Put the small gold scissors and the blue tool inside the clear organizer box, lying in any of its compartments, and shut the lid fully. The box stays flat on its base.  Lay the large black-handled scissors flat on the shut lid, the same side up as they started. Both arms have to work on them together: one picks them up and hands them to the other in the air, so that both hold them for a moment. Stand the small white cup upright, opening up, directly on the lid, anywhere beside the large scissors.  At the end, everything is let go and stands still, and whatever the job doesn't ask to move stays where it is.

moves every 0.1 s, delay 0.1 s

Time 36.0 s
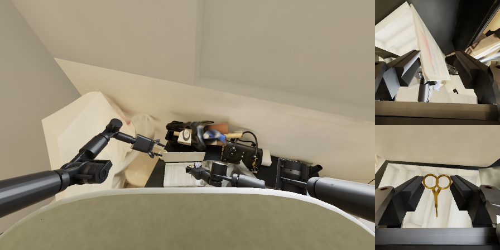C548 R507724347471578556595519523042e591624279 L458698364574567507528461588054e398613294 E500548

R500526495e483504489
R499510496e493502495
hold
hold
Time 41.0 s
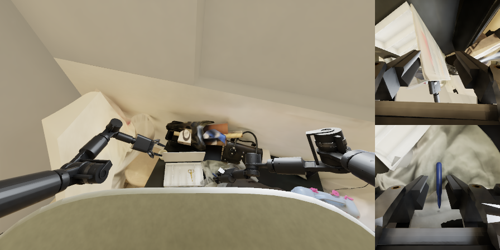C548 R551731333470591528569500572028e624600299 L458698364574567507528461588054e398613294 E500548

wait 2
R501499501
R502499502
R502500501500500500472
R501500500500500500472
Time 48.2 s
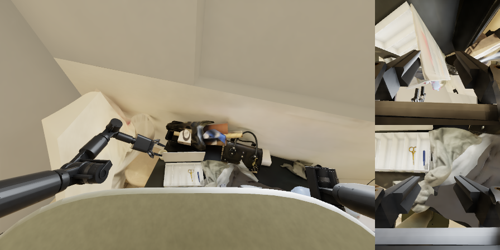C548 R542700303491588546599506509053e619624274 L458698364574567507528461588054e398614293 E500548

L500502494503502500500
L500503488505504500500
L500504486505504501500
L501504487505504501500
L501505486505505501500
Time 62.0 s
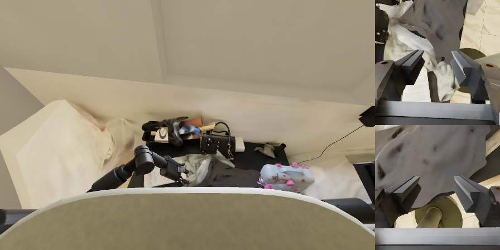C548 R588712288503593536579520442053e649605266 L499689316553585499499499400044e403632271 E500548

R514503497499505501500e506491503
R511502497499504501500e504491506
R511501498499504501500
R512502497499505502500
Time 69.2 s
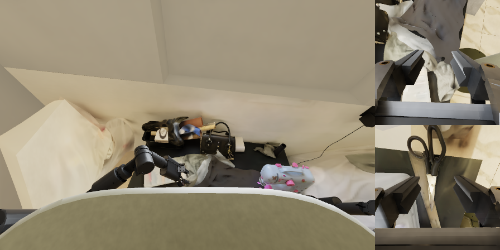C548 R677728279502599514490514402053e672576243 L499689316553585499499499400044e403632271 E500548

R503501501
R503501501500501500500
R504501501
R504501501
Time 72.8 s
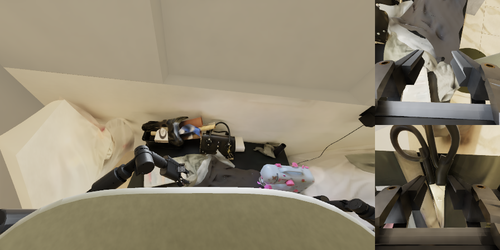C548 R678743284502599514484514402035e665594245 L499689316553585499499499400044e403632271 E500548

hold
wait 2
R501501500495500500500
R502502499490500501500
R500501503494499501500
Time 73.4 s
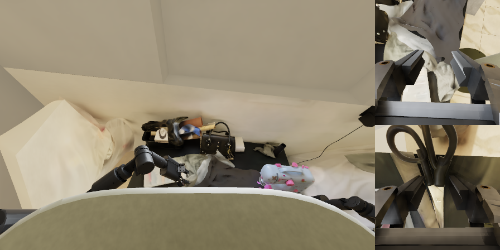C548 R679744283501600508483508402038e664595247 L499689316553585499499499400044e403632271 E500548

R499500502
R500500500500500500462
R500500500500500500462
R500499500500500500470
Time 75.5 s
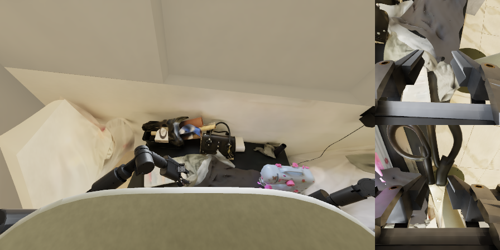C548 R627698267470594486498485401031e675560242 L499689316553585499499499400044e403632271 E500548

R459469487496497507490
R466474490497497506490
R474480493498498505490
R487490496
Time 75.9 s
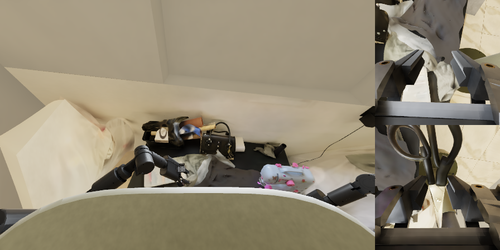C548 R612687263462590480504480402031e675558241 L499689316553585499499499400044e403632271 E500548

R497498499
hold
hold
R500501501e500502502
R498505503499498499490e499507508
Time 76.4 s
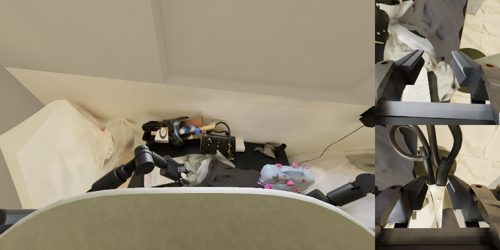C548 R608684262460589479505480402031e675559241 L499689316553585499499499400044e403632271 E500548

R496512508499497498490e497515516
R493518513500495497490e495521522
R489522517500494496490e491528528
R485526522501493496490e487533533
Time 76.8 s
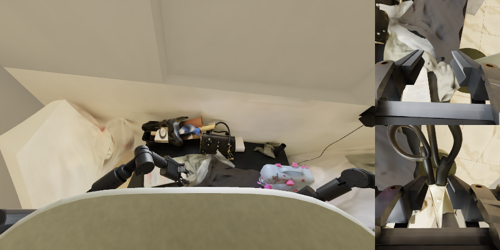C548 R607690266464590477509478403031e673566249 L499689316553585499499499400044e403632271 E500548

R480529527501493495490e481537537
R473531532502493494490e474541540
R465531536503494494490e467542541
R457530539504495494490e459542541
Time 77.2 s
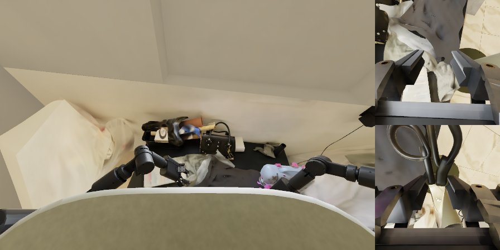C548 R597703279475594476515479403031e664581264 L499689316553585499499499400044e403632271 E500548

R451527542505496494490e453541538
R441522542506497494490e445539536
R435517540507499495490e440535532
R430512536507501495490e436531527
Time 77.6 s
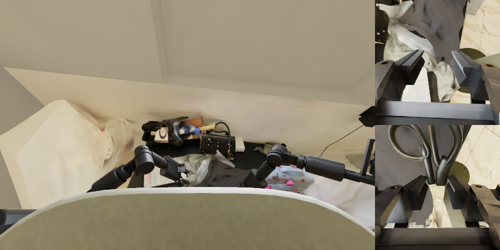C548 R576714298485597482517485403031e643598281 L499689316553585499499499400044e403632271 E500548

R428505532507502496490e433526522
R427499527507503497490e433520517
R427494522507504497490e433515512
R430490517507504498490e435510507
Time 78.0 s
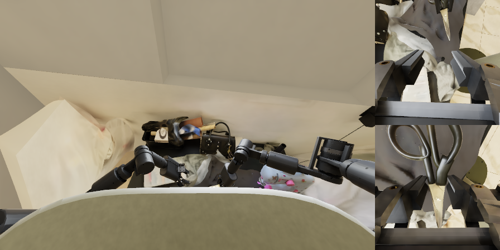C548 R550716311490599492511493401031e619608290 L499689316553585499499499400044e403632271 E500548

R434486511506504499490e441506503
R444485507505505499490e448502500
R453485503504504499490e456500499
R462487501503503499490e464498498
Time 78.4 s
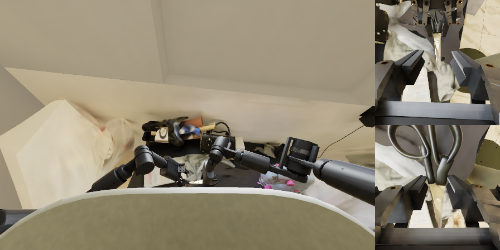C548 R521710317493600502502502400031e593611292 L499689316553585499499499400044e403632271 E500548

R473490500502503500490e475498497
R484493499e486499498
R494497500e495499499
hold
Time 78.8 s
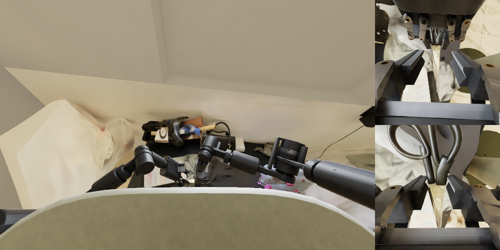C548 R511706317494600504499504400031e583611291 L499689316553585499499499400044e403632271 E500548

hold
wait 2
L504511501500498500500e501500498
L512536504500496500500e504501497
L515554504500495500500e506501496
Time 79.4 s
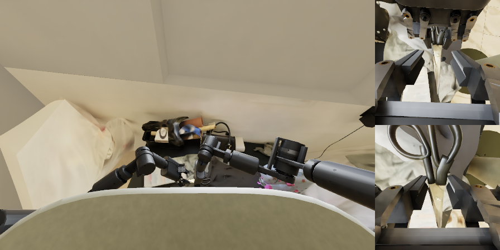C548 R511706317494600504499504400031e583611291 L500690317553585500501500400044e403633271 E500548

L510543502500496500500e505501497
L504517500e502500499
L501503499
hold
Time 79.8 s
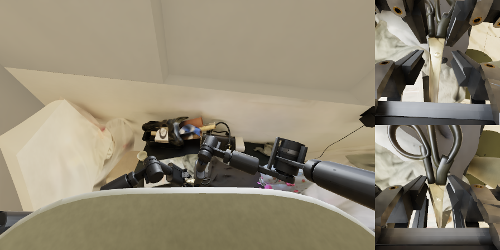C548 R511706317494600504499504400031e583611291 L504707317553585502506499400044e404633269 E500548

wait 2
L500501500
L500503500
L500504500
L500502500500500500460
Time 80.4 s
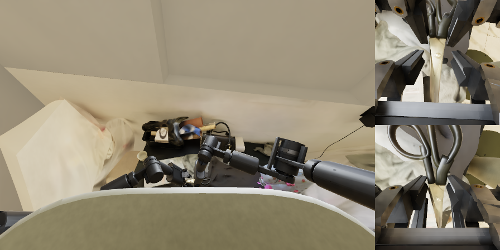C548 R511706317494600504499504400031e583611291 L504708317553585502506499400044e404633269 E500548

L500500500500500500460
L500500500500500500468
L500500500500500500477
L500499500500500500477
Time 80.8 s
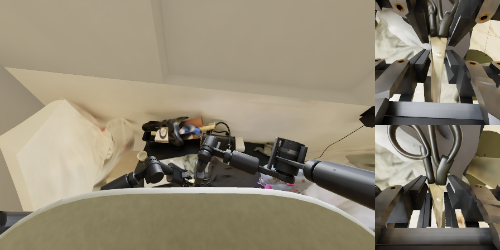C548 R511706317494600504499504400031e583611291 L504708317553585503506499400024e404633269 E500548

L500499500500500500477
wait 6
R500500500500500500526
R500500499500500500526
R500500500500500500524
R500500500500500500508
hold
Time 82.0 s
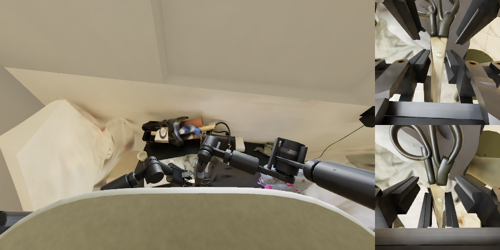C548 R511707317494600504499504400055e583611292 L504709317552585503506499400024e404633269 E500548

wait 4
R500490500
R501480500
R515475501
R528472503e528503501
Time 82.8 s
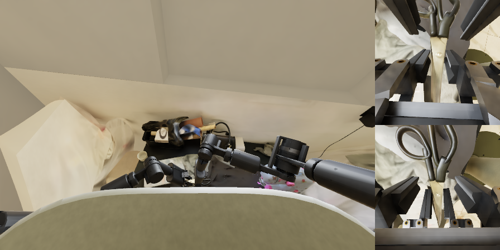C548 R512701316494600504499504400055e585610292 L504709317552585503506499400024e404633269 E500548

R534474504e531505498
R535477503
R530482501
R523485502
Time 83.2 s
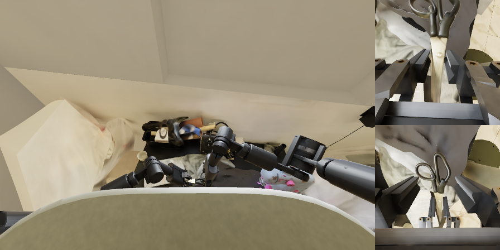C548 R526691317494600504499504400055e597610293 L504709317552585503506499400024e404633269 E500548

R512493501e508505495
R503499501e499507494
hold
hold
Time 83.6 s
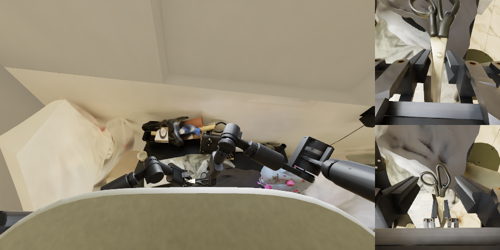C548 R530688318494600504499504400055e601611292 L504709317552585503506499400024e404633269 E500548

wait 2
L498501503e501499500
L493501512500499500490e501500499
L485502522501497500490e502501497
L477504530502496499490e501502494
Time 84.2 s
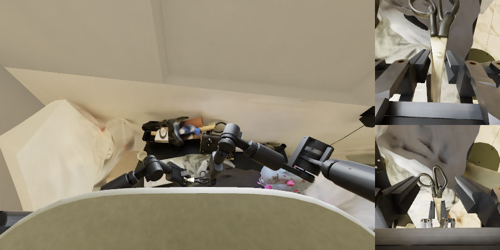C548 R530688318494600504499504400055e601611292 L502709321552585504507500400024e405633269 E500548

L469508534502495499490e502502492
L462511533501493499490e504502490
L457514529501493498490e505502489
L453518524500493498490e506502488
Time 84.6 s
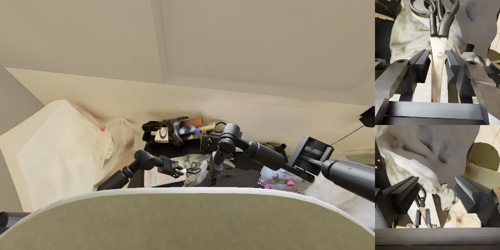C548 R530688318494600504499504400055e601611292 L487712336553584511514504401024e406634265 E500548

L452521515499493499490e508501488
L453523507499493499490e508501487
L456524499499494498490e508501487
L461523492499495498490e508501488
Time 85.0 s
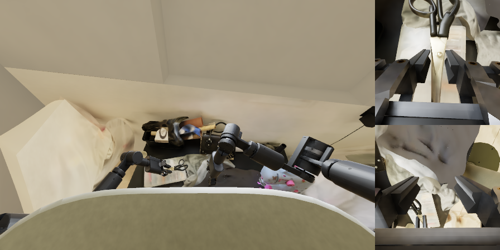C548 R530688318494600504499504400055e601611292 L467722342553583516523503403024e409635260 E500548

L468521488498495499490e508500489
L475518486498495499490e507500491
L483513488499497499490e506500492
L491508492e503500496
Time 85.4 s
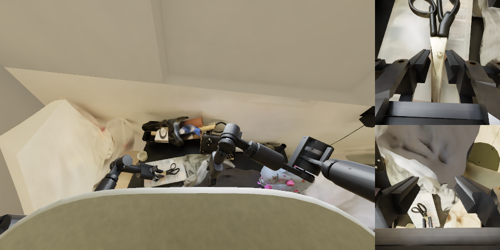C548 R530688318494600504499504400055e601611292 L454730338554583517529501404024e412635256 E500548

L497502497e501500499
hold
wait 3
L500500500500499499514
L500500500500499500513
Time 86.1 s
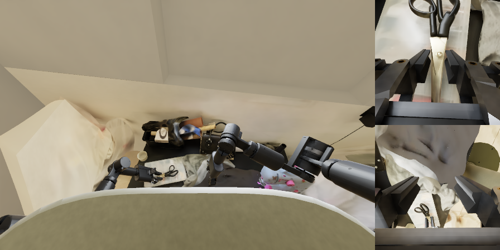C548 R530688318494600504499504400055e601611292 L452733335554582517531500405024e413635255 E500548

L500500500500500500512
L501500500500500499505
hold
hold
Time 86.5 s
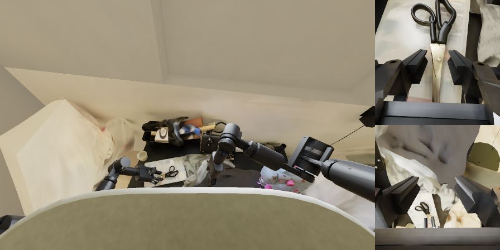C548 R530688318494600504499504400055e601611292 L453732335555582517531499405034e413635254 E500548

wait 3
L498488501
L497476503
L490468509
L482462516e475502507
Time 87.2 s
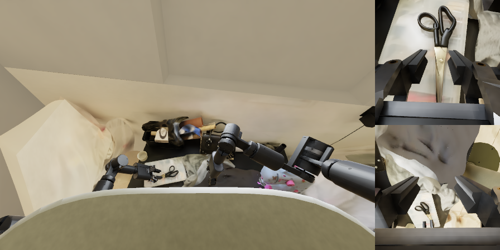C548 R530688318494600504499504400055e601611292 L452725336555581517531499405034e412635254 E500548

L484467515e470502508
L484477510
L492488506
L498496502
